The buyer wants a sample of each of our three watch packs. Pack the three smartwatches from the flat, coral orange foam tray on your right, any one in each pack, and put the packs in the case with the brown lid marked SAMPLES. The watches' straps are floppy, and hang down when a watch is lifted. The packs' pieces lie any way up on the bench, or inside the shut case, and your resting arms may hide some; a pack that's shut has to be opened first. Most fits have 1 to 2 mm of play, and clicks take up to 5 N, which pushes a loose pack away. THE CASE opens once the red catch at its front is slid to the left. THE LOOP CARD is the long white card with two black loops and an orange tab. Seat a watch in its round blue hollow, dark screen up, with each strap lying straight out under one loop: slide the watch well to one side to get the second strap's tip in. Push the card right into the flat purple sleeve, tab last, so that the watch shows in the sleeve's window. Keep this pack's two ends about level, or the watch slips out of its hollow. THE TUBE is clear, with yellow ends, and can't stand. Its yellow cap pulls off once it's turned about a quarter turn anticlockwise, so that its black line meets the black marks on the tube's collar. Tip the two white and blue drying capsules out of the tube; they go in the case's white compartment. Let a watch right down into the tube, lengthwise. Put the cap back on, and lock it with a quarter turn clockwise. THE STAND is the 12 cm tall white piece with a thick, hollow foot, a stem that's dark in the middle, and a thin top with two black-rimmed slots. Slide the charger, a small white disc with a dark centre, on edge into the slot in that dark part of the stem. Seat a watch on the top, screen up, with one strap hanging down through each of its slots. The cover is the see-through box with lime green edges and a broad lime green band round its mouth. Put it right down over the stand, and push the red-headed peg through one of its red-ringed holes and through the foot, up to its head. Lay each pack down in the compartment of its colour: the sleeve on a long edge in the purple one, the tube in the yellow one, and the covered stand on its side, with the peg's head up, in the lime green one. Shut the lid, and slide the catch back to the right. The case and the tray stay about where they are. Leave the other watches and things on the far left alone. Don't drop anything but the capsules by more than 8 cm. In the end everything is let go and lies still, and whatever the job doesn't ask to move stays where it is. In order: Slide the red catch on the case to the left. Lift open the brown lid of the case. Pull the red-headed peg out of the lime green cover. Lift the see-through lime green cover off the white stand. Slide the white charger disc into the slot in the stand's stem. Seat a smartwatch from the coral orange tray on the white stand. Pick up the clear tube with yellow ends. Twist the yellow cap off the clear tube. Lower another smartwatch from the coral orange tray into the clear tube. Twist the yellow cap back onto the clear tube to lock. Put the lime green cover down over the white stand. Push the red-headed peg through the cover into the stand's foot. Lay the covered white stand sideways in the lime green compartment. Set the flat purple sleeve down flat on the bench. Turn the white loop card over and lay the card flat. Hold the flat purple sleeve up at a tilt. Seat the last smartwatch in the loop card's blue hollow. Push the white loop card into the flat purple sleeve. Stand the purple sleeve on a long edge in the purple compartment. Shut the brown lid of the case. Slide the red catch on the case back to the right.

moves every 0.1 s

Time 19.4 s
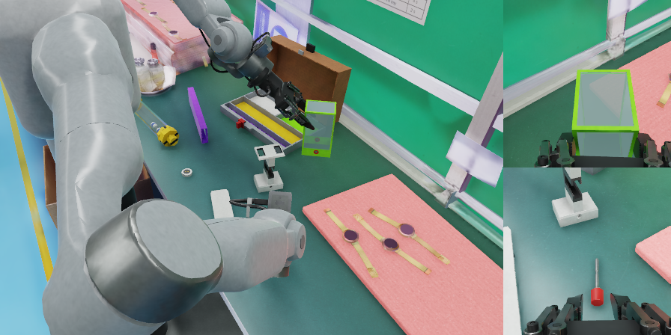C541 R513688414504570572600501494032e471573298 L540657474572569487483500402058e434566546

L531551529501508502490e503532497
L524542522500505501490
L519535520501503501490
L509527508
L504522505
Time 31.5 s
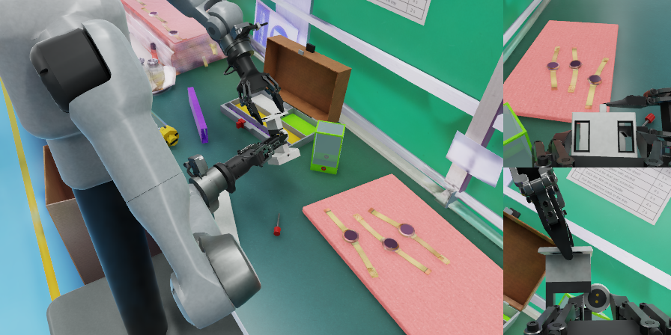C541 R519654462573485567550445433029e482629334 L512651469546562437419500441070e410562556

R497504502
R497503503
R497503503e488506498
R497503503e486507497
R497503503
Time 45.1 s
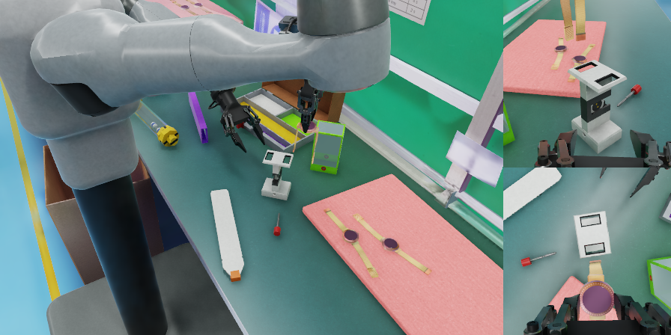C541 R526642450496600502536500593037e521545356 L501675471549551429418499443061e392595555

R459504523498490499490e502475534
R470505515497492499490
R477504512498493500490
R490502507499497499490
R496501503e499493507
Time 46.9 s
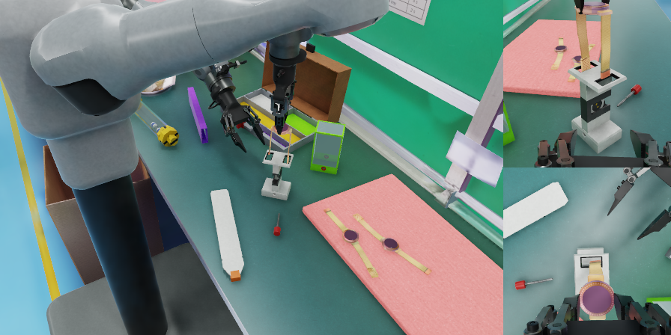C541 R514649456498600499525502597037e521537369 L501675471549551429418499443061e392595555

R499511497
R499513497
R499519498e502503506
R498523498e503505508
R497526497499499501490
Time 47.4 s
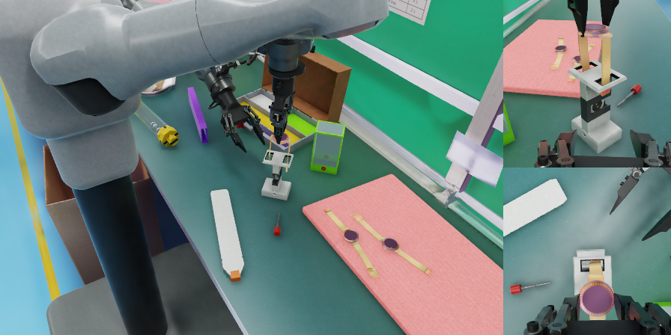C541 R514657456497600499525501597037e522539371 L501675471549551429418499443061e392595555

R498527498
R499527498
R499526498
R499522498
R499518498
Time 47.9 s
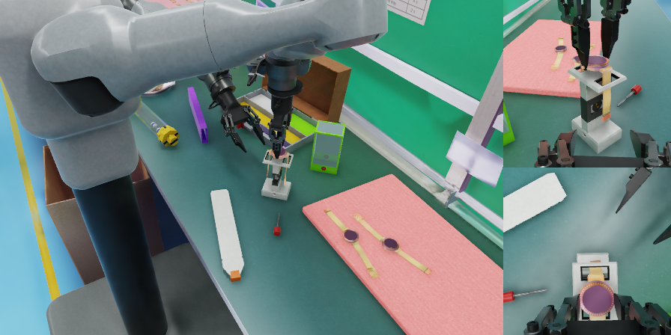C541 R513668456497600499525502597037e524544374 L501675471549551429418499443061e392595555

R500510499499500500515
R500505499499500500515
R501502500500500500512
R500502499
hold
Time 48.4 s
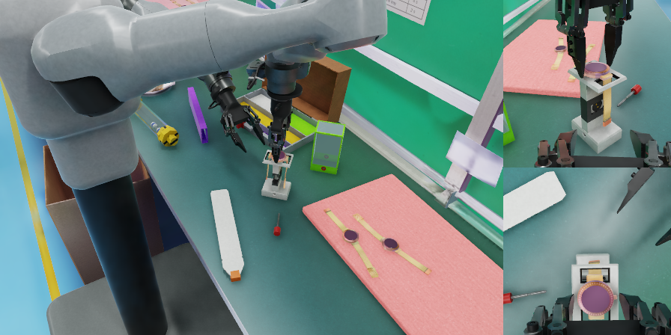C541 R513670456497600499524502597051e525545375 L501675471549551429418499443061e392594555

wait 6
L496499501503496505500
L492499502506492510500
L483495503509489515500
L476495506512488518500
L464492513515489516500
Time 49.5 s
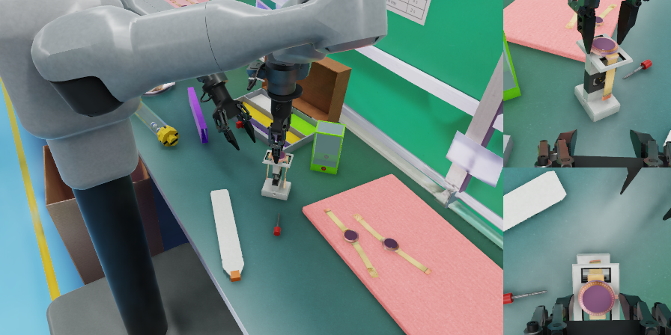C541 R513670455497600499525502597051e525545375 L493675476545573448431492428061e387588557

L454491520518491514500
L447493526517495512500
L446492526515499510500
L446496533515501509500
L445496534514503508500
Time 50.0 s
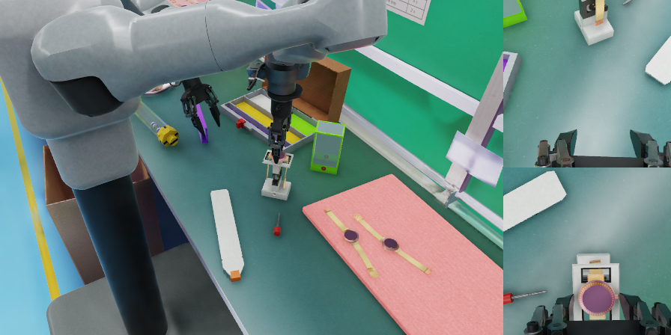C541 R513670455497600499525502597051e525545375 L467673490531591474436500423061e377570559

L445497537513505508500
L445497537511506508500e480447493
L447496538510506509500
L447496538510506509500
L450496537509507509500e473469487
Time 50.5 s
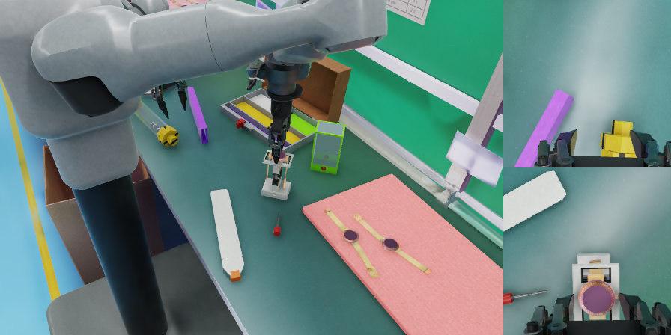C541 R513670455497600499525502597051e525545375 L440671508515598490427504431061e366548555

L450496535508507509500e481463485
L461503529506505508500
L469511522505503506500
L484518512503502503500e521488501
L495520504e527495505
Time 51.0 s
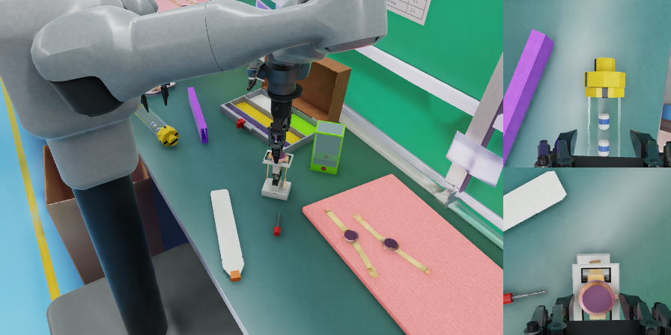C541 R513670455497600499525502597051e525545375 L426675519505600498422502437061e366537552

L497513501
L498505501
L500501502
L500501502
L500501502
hold
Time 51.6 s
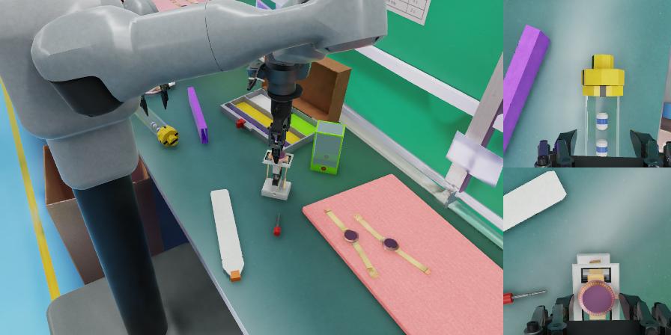C541 R513670455497600499525502597051e525545375 L425678519504600498422502437061e370538553

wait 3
L501508499
L502516497
L502521496e527509507
L502522497499501501500e533506506
L500521498
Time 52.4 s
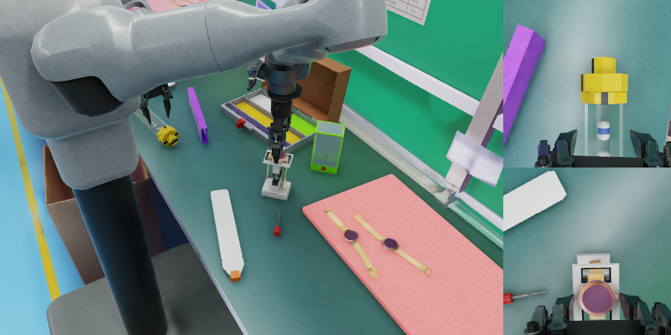C541 R513670455497600499525502597051e525545375 L426686517504600497421501438061e379541555

L500520499
L500517498e525505502
L500514498e529500500
L499508500501501500470
L498503500500500500470
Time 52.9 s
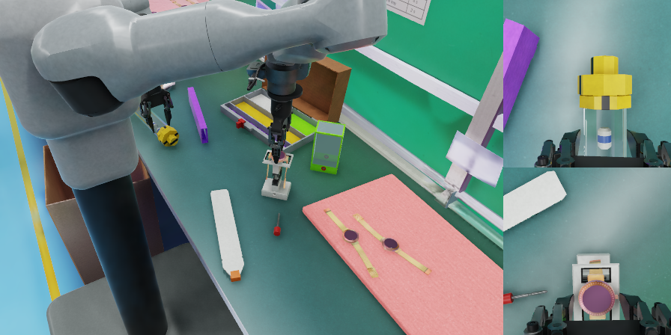C541 R513670455497600499525502597051e525545375 L427693517504600497421502438049e388544557

L499500500500500500478
L499500500500500500486
L499500500500500501486
L499500500500500501486
hold
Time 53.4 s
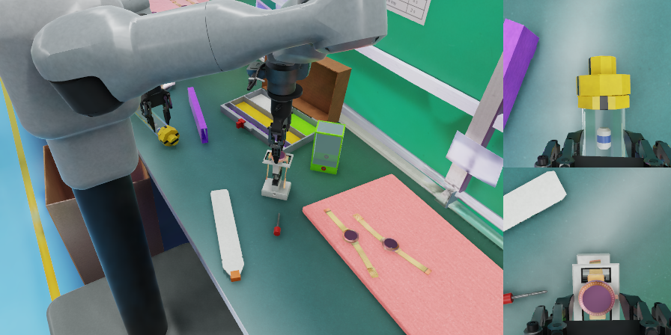C541 R513670455497600499525502597051e524545375 L427693517504600497421501438045e388543556

hold
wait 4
R500488500 L500488500
R500476500 L500476500
R503467507502508504500 L508465497499501498490
R504465512504515509500 L512462495498501498490e495462485
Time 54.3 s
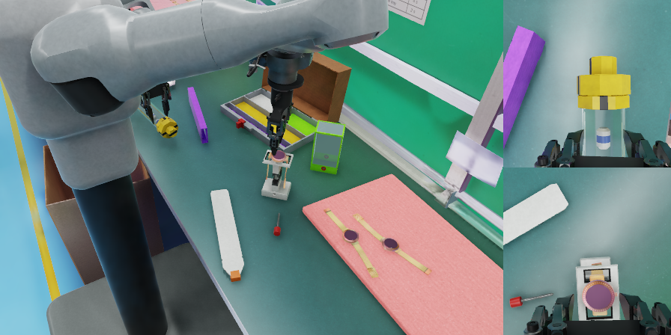C541 R512661456491600499531503595051e524543372 L427683517504600496421501438045e385536554

R508472516506521512500 L532464493494503496490e507466486
R509478518506524514500 L547468492492505495490
R508483517506525515500 L559471495492505494490
R507485517506524515500 L562471495492505493490
R507485516506524515500 L563472494492505493490
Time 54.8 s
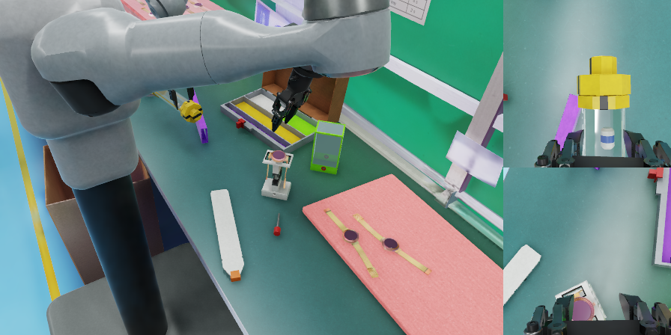C541 R514651464469594517565508575051e524548364 L451667512510598481416498445045e391527550

R507485516506525515500 L562473494491505493490
R507484516506525516500 L562474494491505493490
R507484516506524516500e497506484 L563475495491505493490
R508485516506525515500e496503484 L564477494490505493490e521516504
R508486514505525514500 L564478494490505493490e522521506
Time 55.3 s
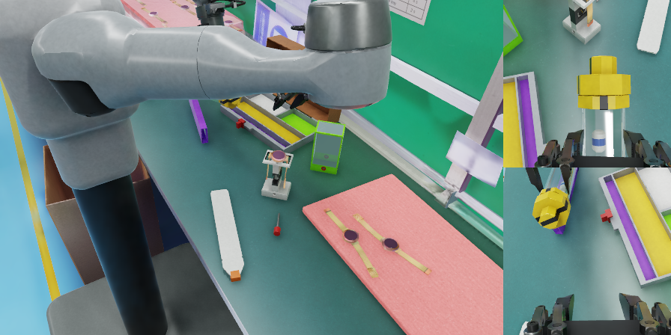C541 R516643473458580542587524542051e523553355 L480655507517591462411497454045e402529550

R507484514506524515500 L564480494490504492490
R504484514506523516500 L564481494490504492490
R505485514506524516500e493501482 L555485496491503494490
R504485514506524516500e492495483 L548488497492502495490
R505487510504521513495 L536492498494502495490e516520501
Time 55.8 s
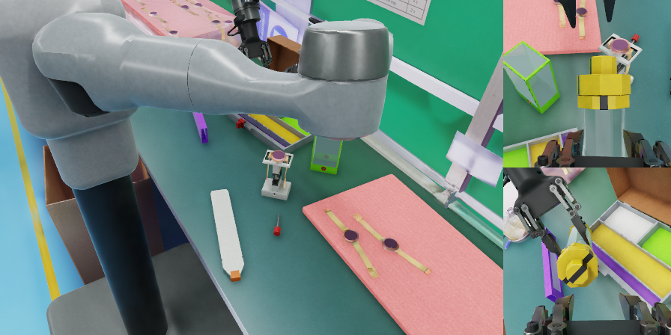C541 R519635481461563567588547507050e520556346 L506648503522582447408499460045e415537549

R505486511505519512495 L527494499495501496490e511518502
R502489509504516510500 L515496500497500498490
R501493506503512508500e496492494 L507497501
R500495504502506504500e498489499 L502497500
L501497500
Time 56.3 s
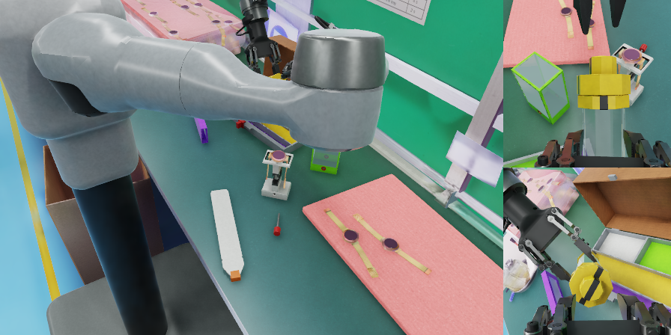C541 R520632484469555578581559491047e518556342 L511647503524579444408500460045e418541550

R499497502 L502497500
R499498502 L502498500
R499498501 L502498500
L501498500
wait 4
R499502504502496496500
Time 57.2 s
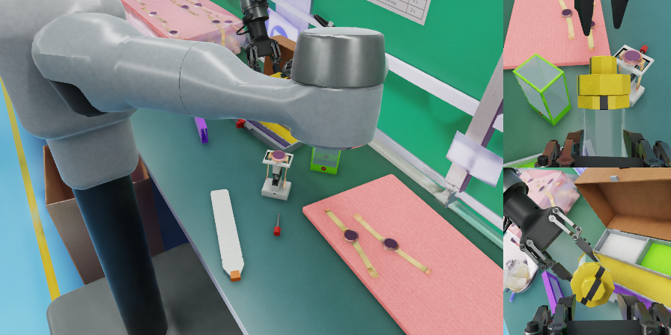C541 R520631485468554578582557493047e518555342 L511647503524579444408500461045e418541550

R497504507503493492500
R495508508503491490500
R494508509504490489500e505492514
R494510511503493492500e506492516
R495512512501495494500
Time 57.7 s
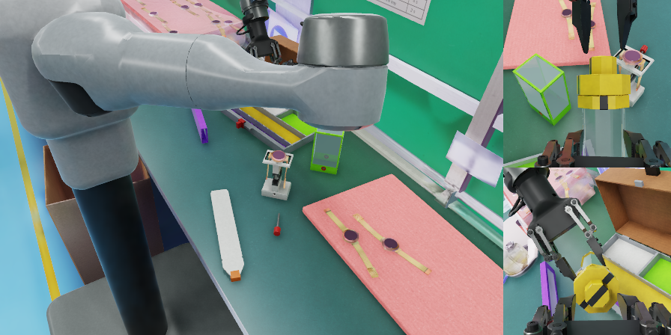C541 R517634490466554577590544508047e520554348 L511647503524579444408500460045e418541550

R496511512501498497500
R495511511
R497508506499500500467
R499503503499499500467
R502501501500500500476
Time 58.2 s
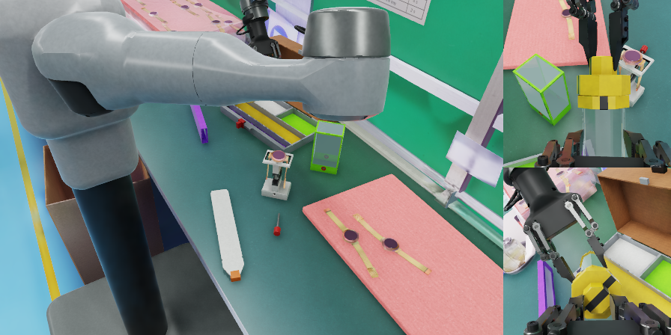C541 R516637493466555576590542510028e522554352 L511647503524579444408500460045e418541550

R501500500500500500486
R501500500500500500486
R501500500500500500486
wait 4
R500500500502496495490
R500500500504492489490
R500500500506489485490
R500500500508487482490
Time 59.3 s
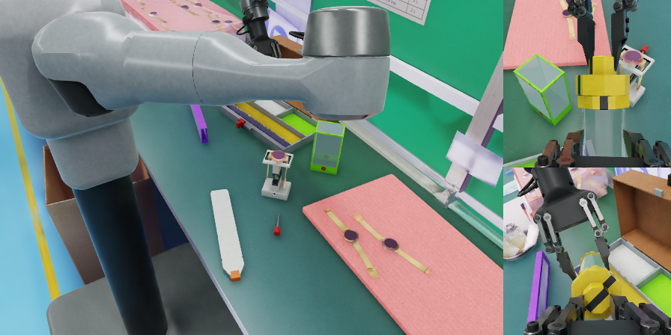C541 R516637493466555576594525524028e522554352 L511647503524579444408500460045e418541550

R500501500509483478490
R500501500510481474490
R500500500511480473490
R500500499511479472490
R500500500510480474490
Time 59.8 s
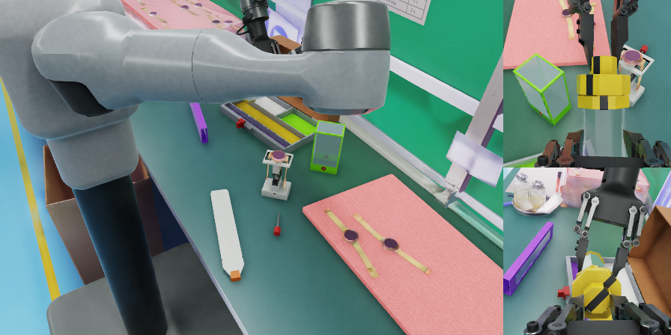C541 R515636494464556575579475556028e522552352 L511647503524579444408500460045e418541550

R500500500509482476490
R501501500508485480490
R500500500507487483490e500503499
R500500500505490487490
R500500501505493490490
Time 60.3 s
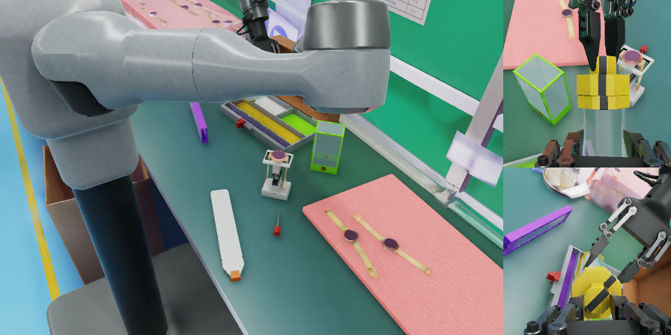C541 R515636494464558574550445567028e522552352 L511647503524579444408500460045e418541550

R501501500503497495490
hold
R502497496
R503494493
R506489487
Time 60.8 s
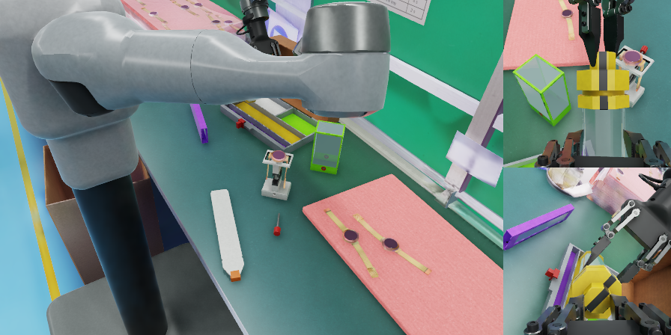C541 R515635492465557574547443567028e521552350 L511646503524579444408500461045e418541550

R508486482
R508485482
R507486484
R504491491
R502496497
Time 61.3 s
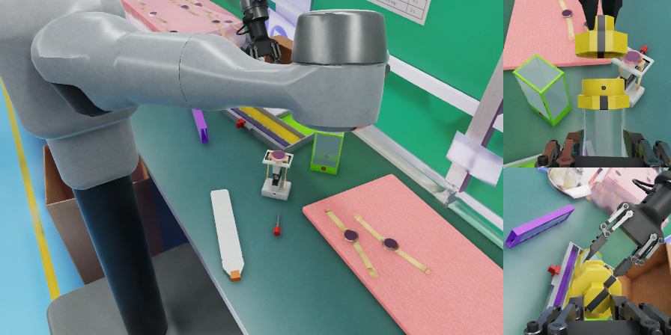C541 R519630485465557574548443567028e518551343 L511646503524579444408500461045e418541550

hold
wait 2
R500507489496501500490 L498505513504500501490
R502515478492503499490 L497510525507499503490
R504523465489505498490 L496514541511497505490
R504527458487506498490 L496517549514497506490
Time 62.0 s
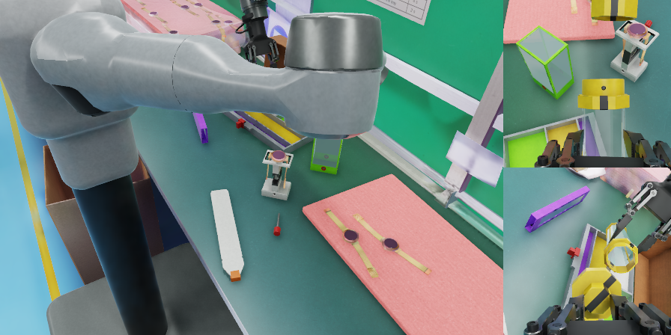C541 R520637475470567568550451571028e515551339 L509651514521586453409500459045e419540549

R505532452485508498490 L495519557516497507490e504503499
R505534449484508497490 L495521561517496508490e506507500
R504535447484508497490 L495521562516495507490
R505535447483508498490 L494522562517496507490
R504535446483508498490 L493522563518496508490
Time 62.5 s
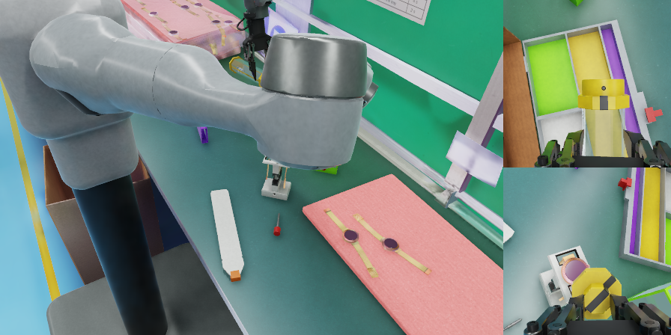C541 R524656448482586548559470575028e510552329 L505662544510598482412500453045e424542547

R505535447483508497490e491507487 L493522564518496508490
R503536447483508498490 L495524558518497508490e520519495
R503537448484508498490 L496527552518497509490e523524493
R502539446483508498490 L503531528517498509490
R501539445483508499490 L508532513517499509490
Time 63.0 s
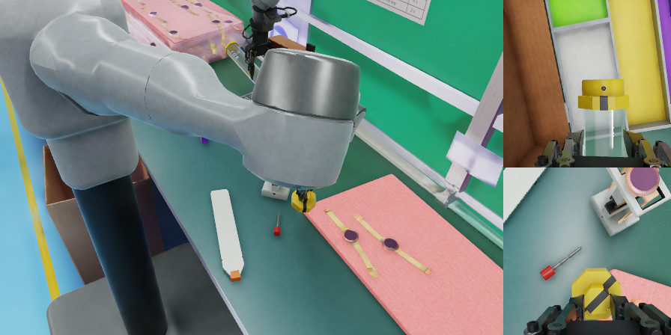C541 R528675421493597522569489572028e508554326 L503675567494599513414501449045e437550541

R501536449483507499490 L509529502517500509490
R502534452484506498490 L507524502518500510490
R502530463488505499490 L507510499519501510490
R501527471491504500490 L506499496519501510490e530516469
R501523484495502500490 L505494497516500508490e522514475
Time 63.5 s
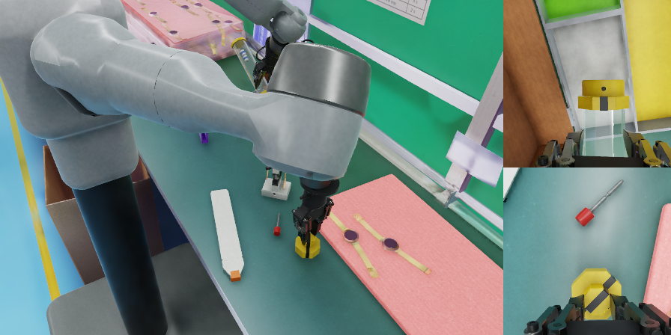C541 R529690402496600502575501566028e510555330 L506682566477588542413501450045e454559527

R500521494 L505496496512500506490
R499513498499500500519 L503498500507500503490
R500505499499499500519 L502499503503500501490
R501500501499499500516 L499499505
R501500501500500499505 L500499503
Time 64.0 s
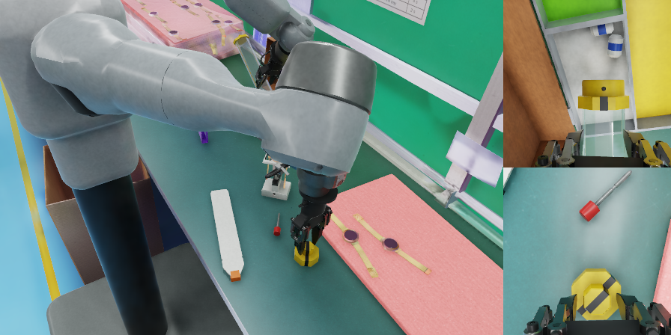C541 R529694401496600500575502566045e512556332 L507681565473583549413501450045e459562522

L500499502
L500499502
hold
hold
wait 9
R500489500 L498487500497500498490
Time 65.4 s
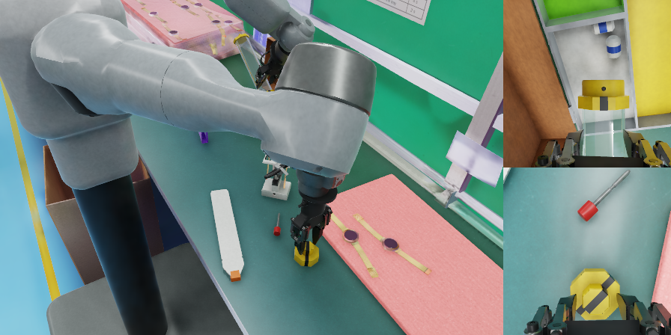C541 R529693401497600500575502566045e512555332 L507681565473583549413501450045e456560524

R500478500 L496475501493500496490
R505469506 L492465499484500491490
R508466510500502500500 L488464494477500487490
R516483528500506500496 L484465490473499485490
R524502544501508499500 L485468486472500485490
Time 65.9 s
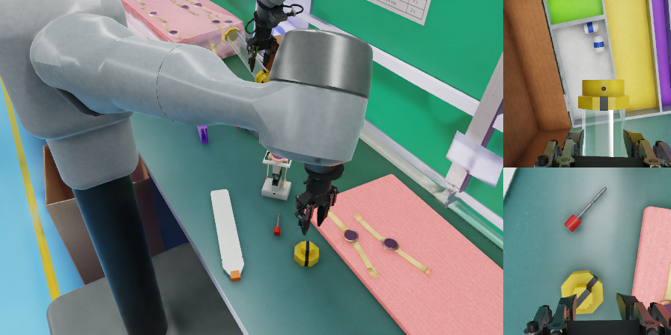C541 R533683408496600501580502560044e512552334 L502664564491598518414502450045e434544541

R527514548499507499491 L488470480472501485490
R524517547499508500493e529504559 L490470476473502484490e432505534
R522515543499507500492 L495471466473503483490e436514529
R520513536499505499495 L498471459473504483490
R515510529499504499495 L501472452474505482490
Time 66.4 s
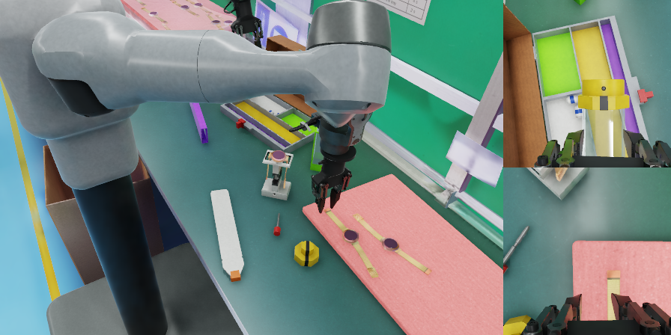C541 R543689428497600501587502549033e523554356 L498650549520594471412504453045e403546555

R510508522499503500500e508499532 L501473453475505481490
R505504513e504492523 L500476454475505481490
R504501503 L500478455475504481490e466533508
R503499501 L501481456475503480490e470535506
R503499501 L501482455475502480490
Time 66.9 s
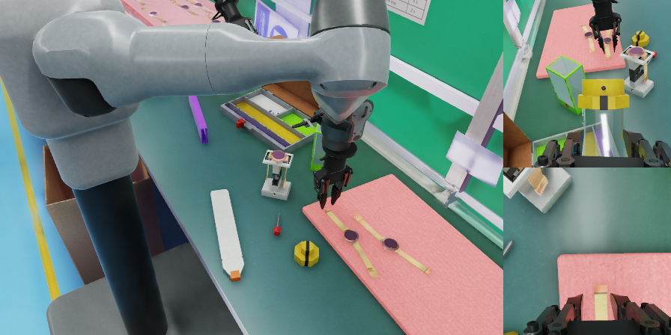C541 R545691432496600501588503547031e525554364 L499638526545561434412517455045e386560559

R502499501e500486512 L501485455475502481490
R502499500e500484514 L500486455475501481490
R504498499 L501492453474499482490e495537499
L501494451473497484490e499544498
L504501445473493489490
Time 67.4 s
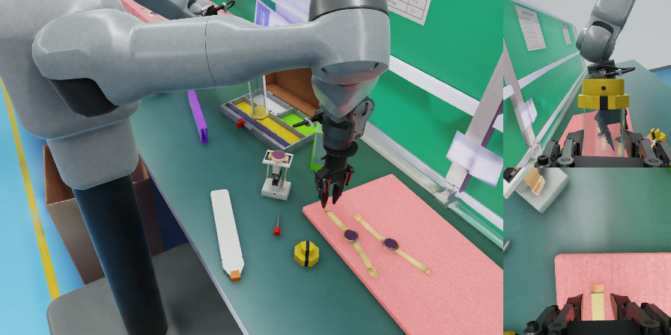C541 R545691433497600500588503548031e525550367 L501632503559511420420522444045e383576559

Re499485514 L507505440474490493490
Re499483516 L506510442480490501490e494546491
R503499498 L505511452485489506490
L506505467490490506490
L503504471493493506490
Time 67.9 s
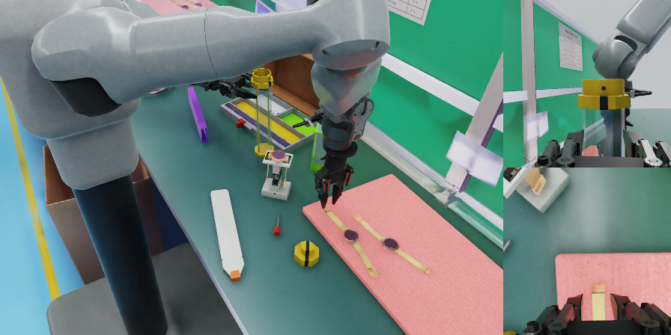C541 R545691433497600500588503548031e525547371 L506639482574494433433502426045e382591556

Re498489511 L502501485496496503490e492513496
Re498489511 L499498492e492510496
R502499499 L500496500
L500496501
L500497500
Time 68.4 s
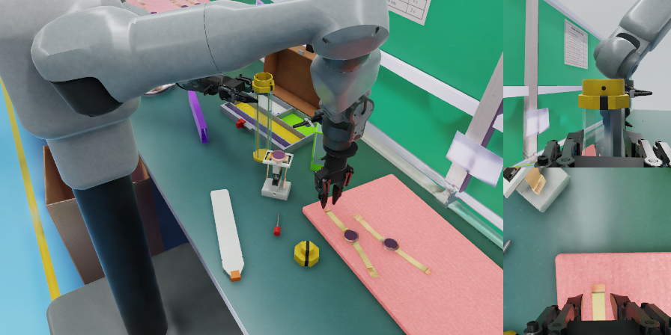C541 R545691433497600500588503548031e524545373 L506639479575494435434499425045e380594555

L500497500
L500498500
hold
hold
hold
R501505500500499500500
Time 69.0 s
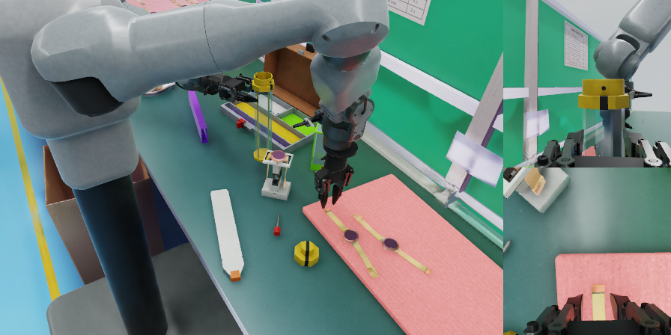C541 R546691433497600501588502548031e524545374 L506638479575493435434500425045e380594555

R502511501500498500500
R501514500
R500514499500498501500
R499511499e501500513
R499509497e500497514
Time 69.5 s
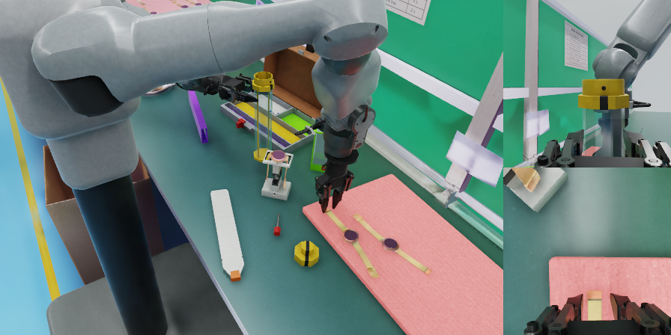C541 R546696434496600502587503550031e525547377 L506638479575493435434499424045e380594555

R500504497
R500503498
R500503498
R500503498
R500503498
R500503498
R500503498
R500503498
R500503498499500499491
R500502498499500499492
